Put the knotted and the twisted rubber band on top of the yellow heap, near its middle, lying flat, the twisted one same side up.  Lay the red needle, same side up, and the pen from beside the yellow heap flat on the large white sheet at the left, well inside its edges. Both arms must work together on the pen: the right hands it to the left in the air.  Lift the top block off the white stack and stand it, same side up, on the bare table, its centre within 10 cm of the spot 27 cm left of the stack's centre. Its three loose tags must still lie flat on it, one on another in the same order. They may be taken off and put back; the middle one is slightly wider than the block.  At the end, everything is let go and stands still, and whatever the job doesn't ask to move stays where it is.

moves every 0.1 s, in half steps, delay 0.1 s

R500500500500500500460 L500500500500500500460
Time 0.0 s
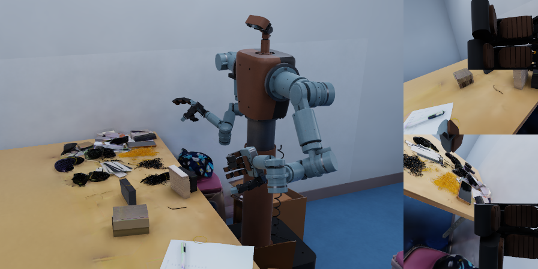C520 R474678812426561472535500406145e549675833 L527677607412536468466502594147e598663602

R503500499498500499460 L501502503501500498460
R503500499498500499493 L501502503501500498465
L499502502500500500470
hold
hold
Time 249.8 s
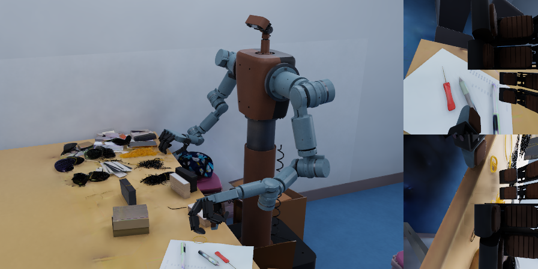C520 R457723783465588466583545533042e531675846 L508697555513590458431478431047e601677634

R496500499
R500500500
R500500500
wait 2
R502500501
R503500499
R503502499
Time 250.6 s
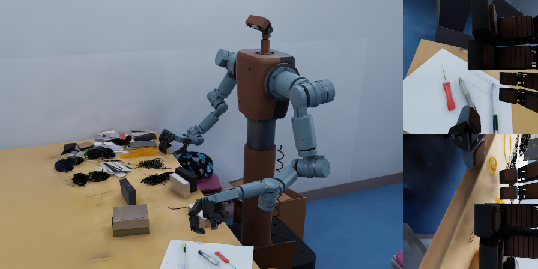C520 R457723783465587466583546533042e530675846 L508697555513590458431478431047e601677634

R505500498498498499500
R505500498
R504502499
R505502498
R505502498
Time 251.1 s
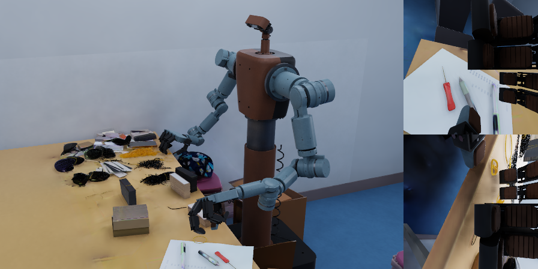C520 R458723783466587465582546533042e530675845 L508697555513590458431478431047e601677634

R503502499
R501500498
hold
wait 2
R502502501
R502504501
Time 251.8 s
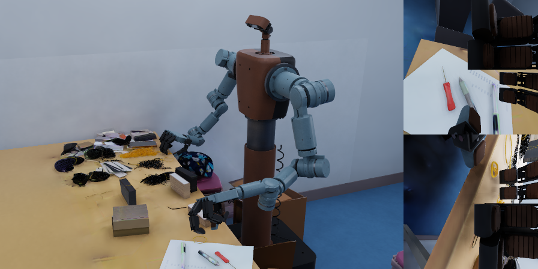C520 R458724783466587465582546533042e530675845 L508697555513590458431478431047e601677634

R500504500
R500504500
R500500500
hold
hold
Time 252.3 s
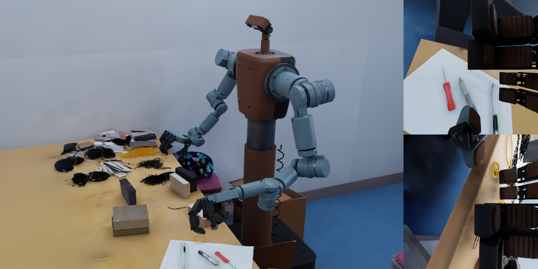C520 R458724782466587465582546533042e530675844 L508697555513590458431478431047e601677634

hold
hold
R500502500
R500504500
R501504503
R505502504
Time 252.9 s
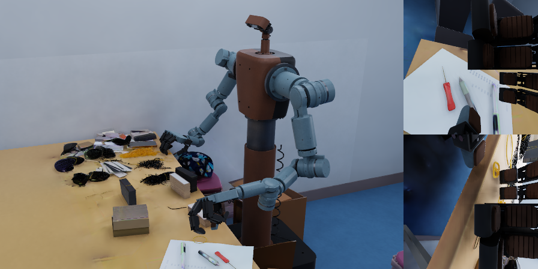C520 R458724783466587464582546533042e529675844 L508697555513590458431478431047e601677634

R505500504
R505500504
R502500505
R502502505
R503502503
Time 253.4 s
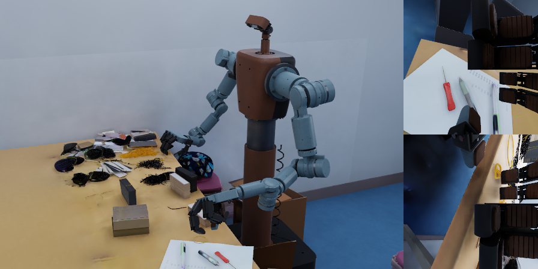C520 R459724783466587465582546533044e530675844 L508697555513590458431478431047e601677634

R503500503
R503500503
R503500503
R503500503
R504500506
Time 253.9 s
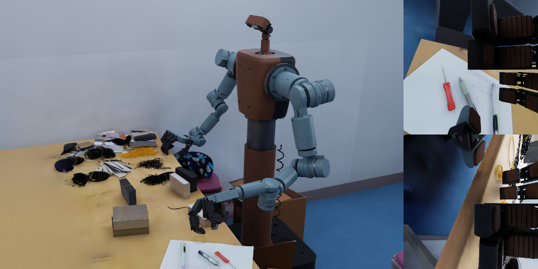C520 R460725784466587465582546533045e531675845 L508697555513590458431478431047e601677634

R503500503
R501500503
R503500503
R503500503
hold
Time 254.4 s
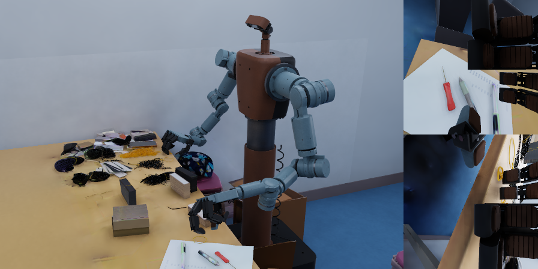C520 R461725785466587465582546534045e531675846 L508697555513590458431478431047e601677634

hold
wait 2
R501502503
R503502503
R503500503
R503500503
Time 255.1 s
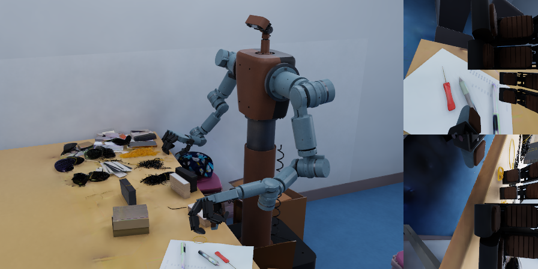C520 R462725785466587465582546534045e532675846 L508697555513590458431478431047e601677634

R503500503
R505500504
R505500504
R503500503
R503500503
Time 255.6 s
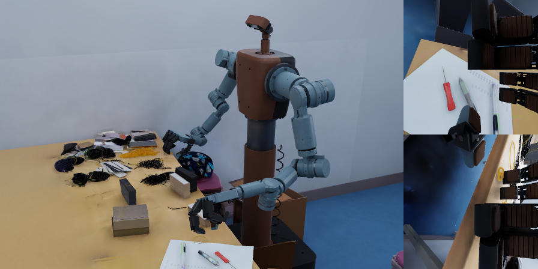C520 R463725786466587465582546534046e532675847 L508697555513590458431478431047e601677634

R503502503
R504502501
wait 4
R501500503
hold
R504500501
R503500503
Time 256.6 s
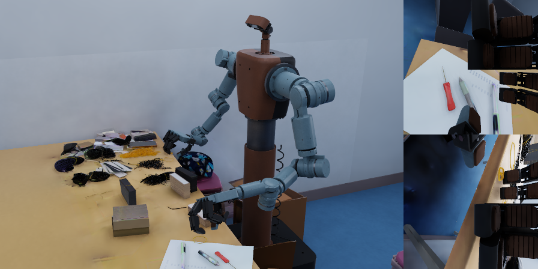C520 R463725787466587465582546534046e533675847 L508697555513590458431478431047e601677634

R503500503
R501500503
hold
hold
hold
hold
R501500503
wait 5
R499500497
R496500494
R494498494
R494498494
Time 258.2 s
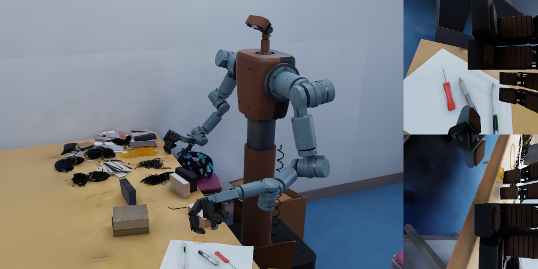C520 R463725787466587465582546534046e534675848 L508697555513590458431478431047e601677634

R494496494
R492492493
R496470494
R497448497
R493430502494504504500
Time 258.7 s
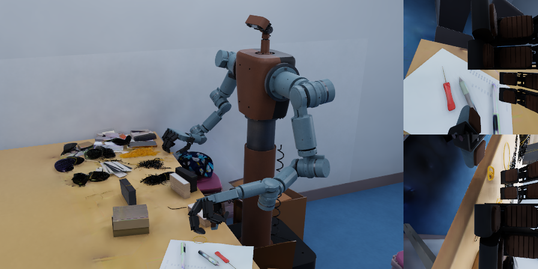C520 R462719785466588465582545534044e537675850 L508697555513590458431478431047e601677634

R487422502491510507500
R474422501483516511500
R467424503478520513500
R463426502478522513493
R461424501476524515493
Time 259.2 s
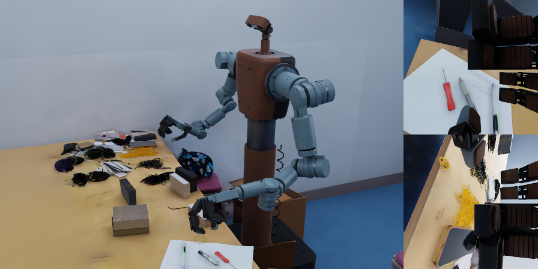C520 R454698786451577459581558513040e543674851 L508697555513590458431478431047e601677634

R463426502476522515500
R463426502477522515500
R461424501477524517493
R462424499476522515493
R477458498487512508500
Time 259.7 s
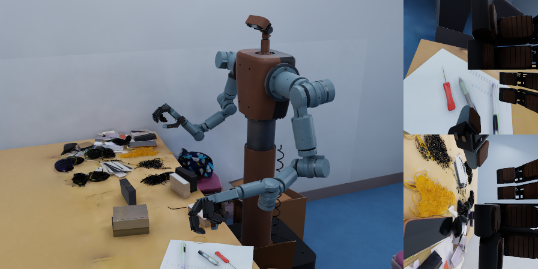C520 R443678787432559457571568482029e543676842 L508697555513590458431478431047e601677634

R496492499
hold
hold
hold
R500496500498500499500e500500500
R494484506495506502500e498500495
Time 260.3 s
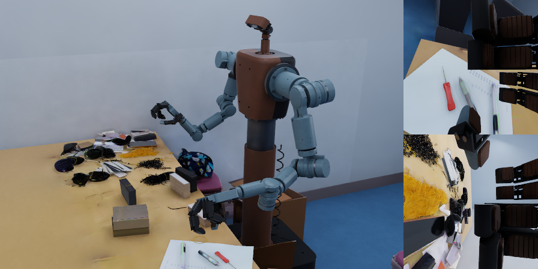C520 R443675787430557457569569479029e542677838 L508697555513590458431478431047e601677634

R488470515490512505500e497502486
R486460522483518507500e495502479
R480450531478524507500e492502474
R479446541474528508500e492502469
R481446553470534506500e492502463
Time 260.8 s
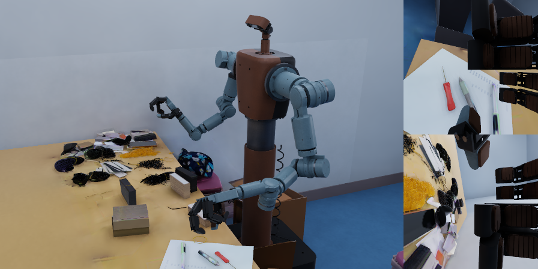C520 R438664796419546464558567454029e541677833 L508697555513590458431478431047e601677634

R482452562465538502500e492500459
R486466569462540499500e490500458
R491482573462544495500e488498455
R498500576458544487500e492496450
R505522570456542482500e494494451
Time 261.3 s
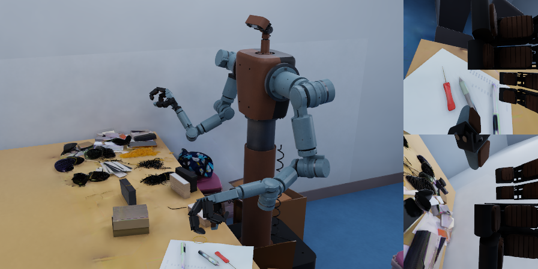C520 R435658816410541485533542415029e538677821 L508697555513590458431478431047e601677634

R511544564454542475500e491492448
R516562544452538468500e490490450
R523580525452534463500e490488450
R531592503453526460500e493486449
R539602480451522454500e495484449
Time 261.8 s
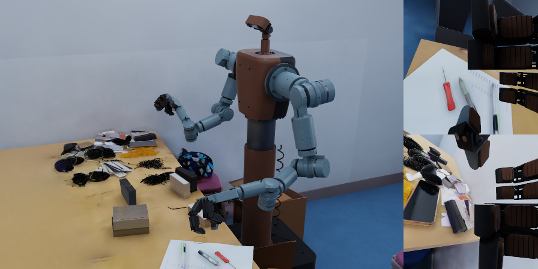C520 R440675828422563494506498400029e536674809 L508697555513590458431478431047e601677634

R543604456451516453500e494482451
R548600437454510451500e495482456
R553590424456504452500e496482458
R553576411459498455500e499482461
R556564403462494457500e500482464
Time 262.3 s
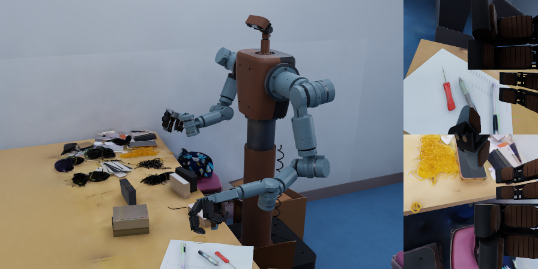C520 R455705810461585465482455412029e535669796 L508697555513590458431478431047e601677634

R556550403466492460500e501482468
R553538411470490466500e501484473
R546526421474490472500e502486477
R538518435479490475500e500488483
R528510453486492484500e500492489
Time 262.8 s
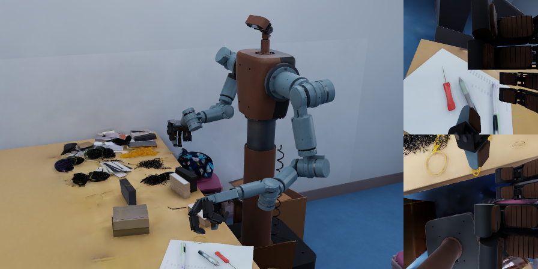C520 R468715788492580440473441424029e535666789 L508697555513590458431478431047e601677634

R516504474492496493500e502496494
R505500491e501498496
hold
hold
hold
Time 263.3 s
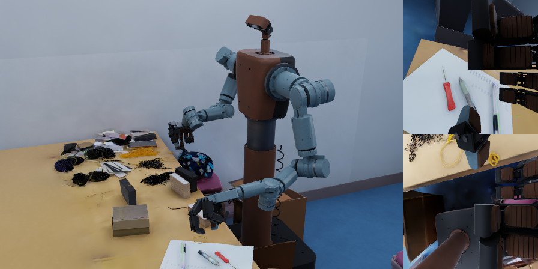C520 R470715784496578437473439426029e535665788 L508697555513590458431478431047e601677634

hold
R498508499496500499500
R496516499492498497500
R497516501492498499500
R497514503494500500500
R497512501494500498500
R497512501494498498500
